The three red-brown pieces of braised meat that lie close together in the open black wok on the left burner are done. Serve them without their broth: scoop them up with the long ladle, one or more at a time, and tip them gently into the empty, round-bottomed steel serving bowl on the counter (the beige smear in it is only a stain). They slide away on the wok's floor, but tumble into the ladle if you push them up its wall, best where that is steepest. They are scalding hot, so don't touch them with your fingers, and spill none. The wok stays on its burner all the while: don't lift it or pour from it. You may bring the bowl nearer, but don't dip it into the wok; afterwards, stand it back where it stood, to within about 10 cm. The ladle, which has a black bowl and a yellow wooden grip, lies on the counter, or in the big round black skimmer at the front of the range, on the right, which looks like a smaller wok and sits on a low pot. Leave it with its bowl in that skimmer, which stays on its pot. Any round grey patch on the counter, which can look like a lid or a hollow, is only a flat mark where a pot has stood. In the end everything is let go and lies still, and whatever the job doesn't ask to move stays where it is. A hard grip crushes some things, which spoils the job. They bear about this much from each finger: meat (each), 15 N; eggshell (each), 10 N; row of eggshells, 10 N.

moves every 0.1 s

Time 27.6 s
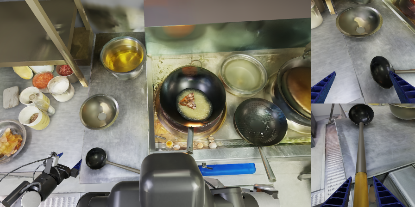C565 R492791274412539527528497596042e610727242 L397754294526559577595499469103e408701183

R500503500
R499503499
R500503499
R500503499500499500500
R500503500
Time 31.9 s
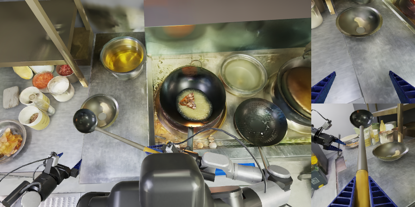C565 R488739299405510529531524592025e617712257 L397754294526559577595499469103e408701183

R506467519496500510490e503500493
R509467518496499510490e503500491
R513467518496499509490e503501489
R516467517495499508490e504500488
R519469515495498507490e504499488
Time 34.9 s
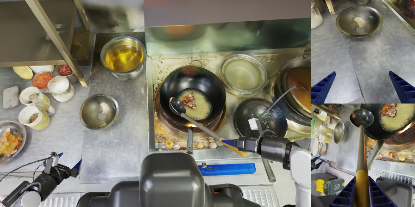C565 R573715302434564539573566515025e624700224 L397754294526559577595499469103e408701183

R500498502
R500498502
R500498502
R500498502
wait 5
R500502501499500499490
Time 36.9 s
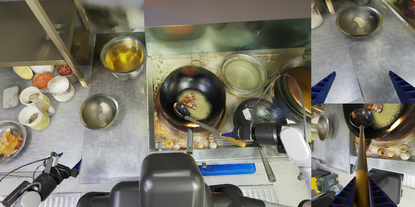C565 R577723311442577528581558506025e628676232 L397754294526559577595499469103e408701183

R509507508
R510505508e499488505
R511504509e499486505
R513506508499501499490
R510505506
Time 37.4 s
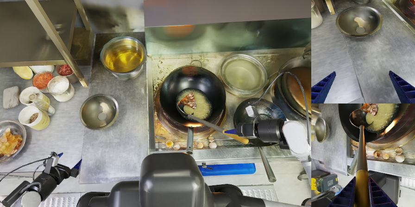C565 R581725315442577528581558506025e628672235 L397754294526559577595499469103e408701183

R509504507
R510504508501501500490
R512503509
R512503509501502499490
R508502506
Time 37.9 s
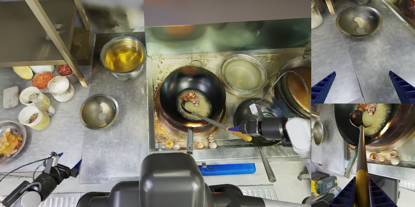C565 R587727318444577529581558504025e628671237 L397754294526559577595499469103e408701183

R509502506e499492502
R511502508502501500490e499492503
R514502510502502500490
R512501508502502499490
R511500508503501498490
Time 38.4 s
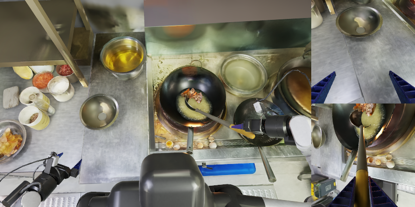C565 R592728322445577532582557505025e628669238 L397754294526559577595499469103e408701183

R512499509505501497490
R511499509505502497490
R508498509508501494490
R506497508510500490490
R503496507512498488490
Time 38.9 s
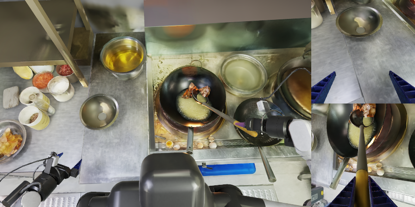C565 R597727326455578543588546510025e628671234 L397754294526559577595499469103e408701183

R501495507513497486490
R501495505512497485490
R500495504512496485490
R499495502511496485490
R500493502510497486490
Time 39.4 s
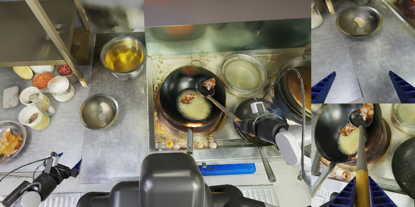C565 R597725328473578556596518522025e628673228 L397754294526559577595499469103e408701183

R500494501507498489490
R500496500505499492490
R500497501504498495490
R502496502503498497490
R503492504504495496490
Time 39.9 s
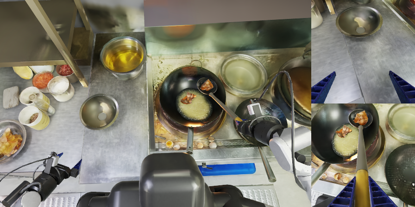C565 R597723329479577560597507525025e627674226 L397754294526559577595499469103e408701183

R504489506506492495490
R507485510508489493490
R508482513510487492490
R508481515510488493490
R507482514508490494490
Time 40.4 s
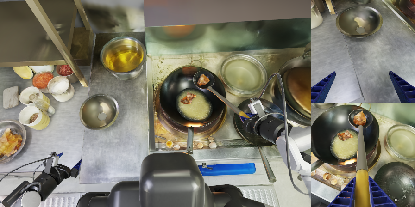C565 R600716334475571566588489546025e627675226 L397754294526559577595499469103e408701183

R505488510506493495490
R503492507504495497490
R502495504502498499490
R502497502
R501498501
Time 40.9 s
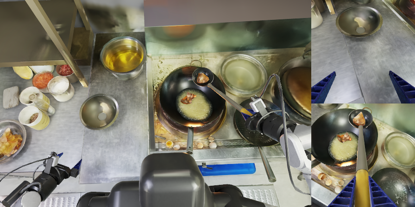C565 R601714336474569567585484550025e628676227 L397754294526559577595499469103e408701183

R501498501
R501498501
R501498501
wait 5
R499501500e500501500
R498502501e500504501
R495505502500500503490e501508503
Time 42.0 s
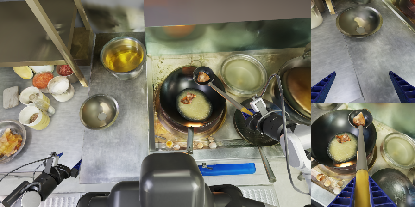C565 R601713337474569568585483550025e628677228 L397754294526559577595499469103e408701183

R492508503500500505490e501512504
R489511506500501506490e501516506
R485512509500500507490e500520510
R478513510500498508490e500523513
R473514511500498508490e499525517
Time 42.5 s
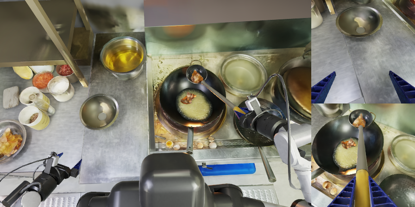C565 R594719341466565568586493550025e628686233 L397754294526559577595499469103e408701183

R466515512499497508490e497526520
R456515513499494509490e495526526
R447514513499492509490e493526530
R441512513499491508490e491524534
R434509512499489506490e488521538
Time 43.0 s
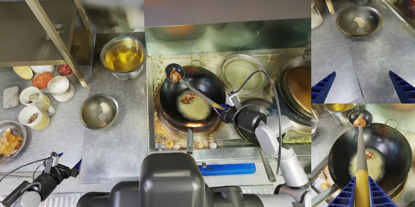C565 R571726349450559563580505559025e625699247 L397754294526559577595499469103e408701183

R428507509500488505490e485518542
R424504505500486504490e482514543
R421502499500484502490e480509545
R422500496501484500490e477504546
R425500491502484497490e476499544
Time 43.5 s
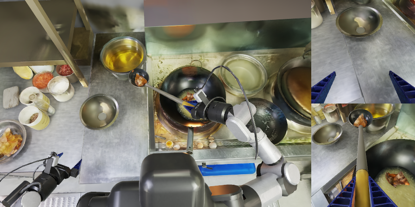C565 R537728352435557550565508576025e617705267 L397754294526559577595499469103e408701183

R428499487502484496490e474494542
R435500483503485494490e474490539
R442502482504486493490e474487535
R450503481505486493490e475485531
R457503481505488493490e477484527
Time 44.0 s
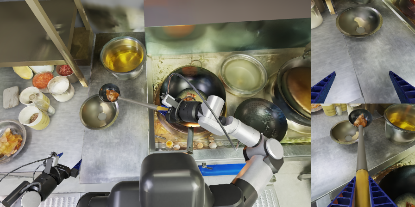C565 R503728345430562535542496591025e604699288 L397754294526559577595499469103e408701183

R465503484504490493490e478484523
R472503485504491493490e481485519
R480504489504494494490e484487514
R488504493503496495490e489490509
R492502494502497497490e493494505
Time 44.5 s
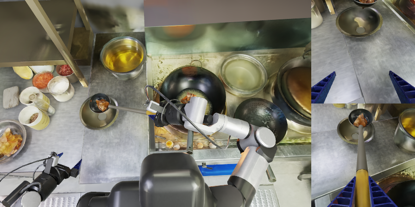C565 R492729340433567531531487594025e597693295 L397754294526559577595499469103e408701183

R497501497e497498502
R500502498
R500501498
R500501498
R500502498
R500501498
R500501498
hold
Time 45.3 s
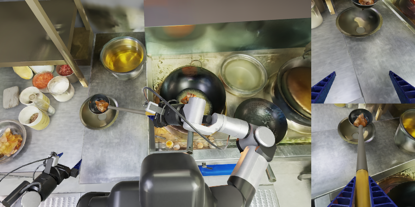C565 R491730340433567531530486594025e596692296 L397754294526559577595499469103e408701183

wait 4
R499502499497501500490
R498503499495502500490
R495506500489504501490
R493507500485505502490
R493509500483506502490
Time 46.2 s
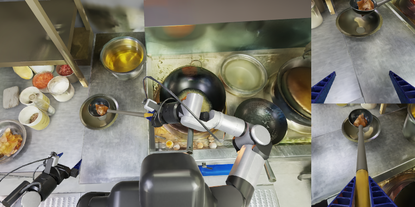C565 R489732338433570524534501594025e593693298 L397754294526559577595499469103e408701183

R493509501482507502490
R493510502481508501490
R493509503481508501490
R493509503482507502490
R493509502482508503490
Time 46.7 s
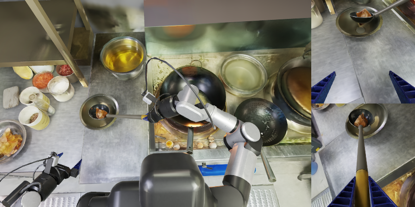C565 R485738338432573507546535582025e585697301 L397754294526559577595499469103e408701183

R493507501482509503490
R494506500482509503490
R494506500482509503490
R494506500482509503490
R494506500482509503490
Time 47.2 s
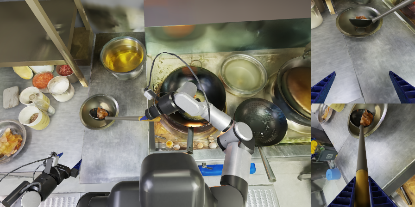C565 R482742338428569495554561558025e580700302 L397754294526559577595499469103e408701183

R494505500482509503490
R495503500482509504490
R496500499483509505490e500503499
R497498499483510506490e503503498
R498498500483510505490
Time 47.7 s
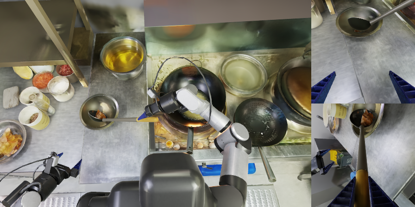C565 R479743337420559488555579527025e578703301 L397754294526559577595499469103e408701183

R499498499483510505490
R497496498483510506490
R497496498484510507490
R497496498484510507490
R498496497484510507490
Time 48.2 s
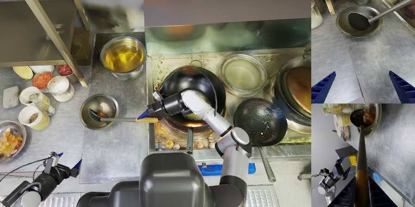C565 R478742336412546488547588493025e580709298 L397754294526559577595499469103e408701183

R498496497484510508490
R498496497485509508490
R499497497485509507490
R498496497488507505490
R499496497491505504490
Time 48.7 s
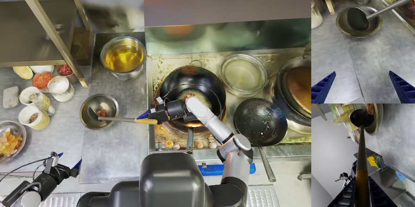C565 R477741335406533492534587465025e583715293 L397754294526559577595499469103e408701183

R500490498495503504490
R501486498497502504490
R502476499500501505490
R502470499502499505490
R502467499503499505490
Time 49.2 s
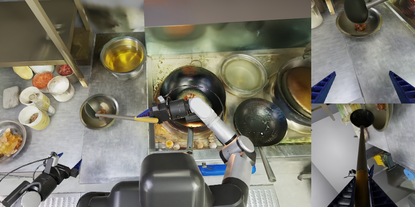C565 R478733335404527494527589462025e586716291 L397754294526559577595499469103e408701183

R502467498503499505490
R502475499502499504490
R501483500502499502490
R501491499
R500495499
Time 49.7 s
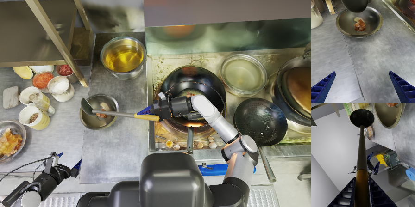C565 R479723334403523494524591466025e588713292 L397754294526559577595499469103e408701183

R500498499
R500498499
R500498499
R500498499
R500498499
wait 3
R503499502500501501490e502501498
R513498506501502501490e508502495
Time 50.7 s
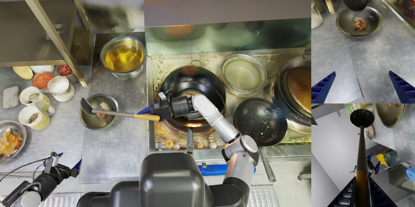C565 R480722334403522494523592467025e589714291 L397754294526559577595499469103e408701183

R527498512501505502490e516504489
R541497517502507502490e523505483
R553496518504509502490e529505477
R564495518506511501490e534503471
R574496515507512499490e537500466
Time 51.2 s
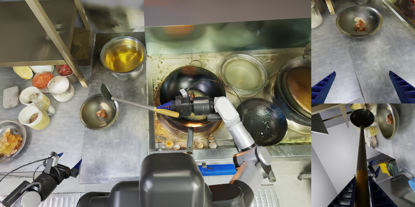C565 R505719342402520510516594471025e602714280 L397754294526559577595499469103e408701183

R580496510508511497490e538495463
R583495504510511494490e538490460
R582494497511510491490e537485457
R579493489512508488490e534479457
R572491482511506485490e530473458
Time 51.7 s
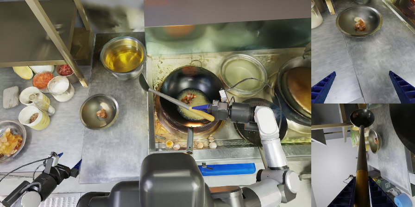C565 R546716339410531530528595486025e619707259 L397754294526559577595499469103e408701183

R563490477511503482490e526469461
R552489474510500481490e521465466
R542489473509498481490e516463471
R533490473508496480490e512463476
R524492475506494481490e508465482
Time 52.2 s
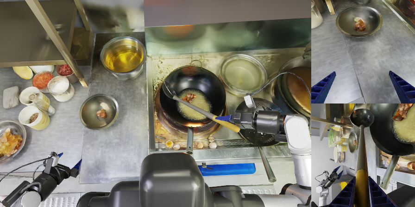C565 R567711326422553534556583501025e627691244 L397754294526559577595499469103e408701183

R517493478504493483490e505467488
R512495481503493485490e503472492
R508497485502494487490e501477495
R505499489501495491490e500484497
R503500494501497495490e500491498
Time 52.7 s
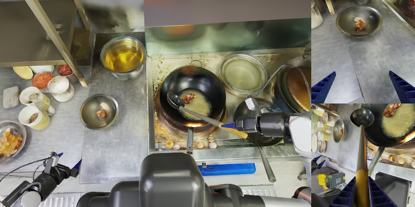C565 R572708316434570528575565514025e629678240 L397754294526559577595499469103e408701183

R502500498e500496499
hold
hold
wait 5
R499502501499501499490
R498505501498501498490
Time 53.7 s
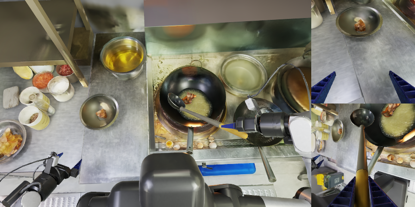C565 R572708316435571528576564513025e629676240 L397754294526559577595499469103e408701183

R495509501497500496490
R493512502496501494490e498477506
R494511501496501495490e497478505
R496512502496500496490
R496512504496501496490
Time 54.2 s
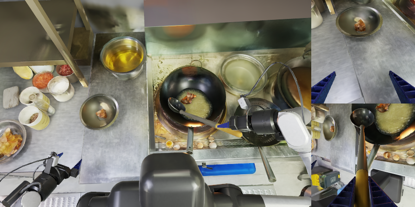C565 R570713318441577524581559508025e627668243 L397754294526559577595499469103e408701183

R496513506496501495490
R497509503497501496490
R501507505497501498490
R504508509498501498490
R506509512498502498490
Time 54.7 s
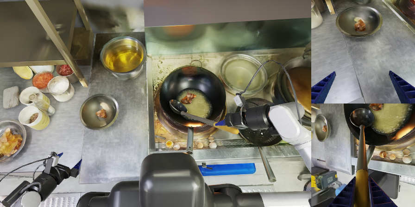C565 R570718321446581521584555504025e625661248 L397754294526559577595499469103e408701183

R504507508
R506505509499501499490
R508504510499501499490
R509503513499502498490
R509504512
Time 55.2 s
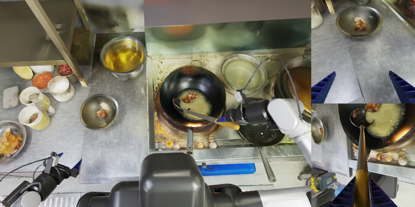C565 R573720326448583520585553502025e623656252 L397754294526559577595499469103e408701183

R507503509
R508501509499501499490
R508499511
R510499513499502498490
R510500512499502498490
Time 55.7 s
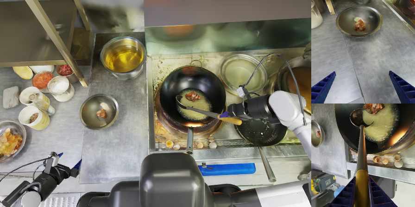C565 R576720331449584520586552501025e620651257 L397754294526559577595499469103e408701183

R507500509
R507499508499501499490
R508497510499501498490
R509496512500501497490
R509496512
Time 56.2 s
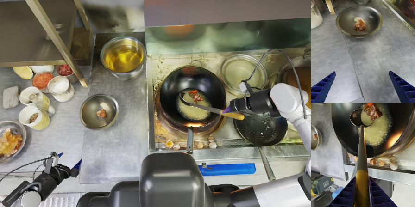C565 R580719337452585520587549500025e616647262 L397754294526559577595499469103e408701183

R509495511502501496490
R510494511504501494490
R507493510504500495490
R505495506507499494490
R508497504511499491490
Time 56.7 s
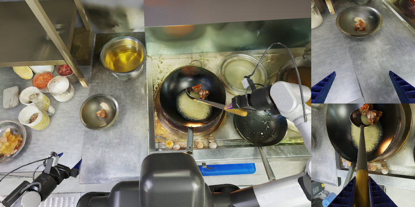C565 R585717341461588526591540502025e616646262 L397754294526559577595499469103e408701183

R506500499514497490490
R506503495515496490490
R505505494516495490490
R504506494516495490490
R502505494515495490490
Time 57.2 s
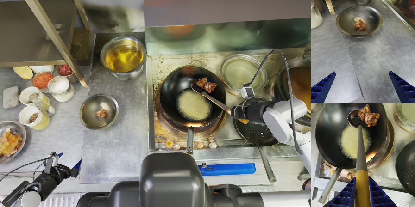C565 R589720338477585548597517517025e626664247 L397754294526559577595499469103e408701183

R502504495514496491490
R502502497510497493490
R501502497506498495490
R502499499504498497490
R504497499503497498490
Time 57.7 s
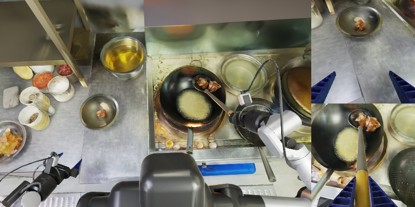C565 R590721336482580557597505523025e628674241 L397754294526559577595499469103e408701183

R508494499505495497490
R510493499506493497490
R510494499505494497490e501508488
R509494500505495497490e500504489
R509494501505495497490
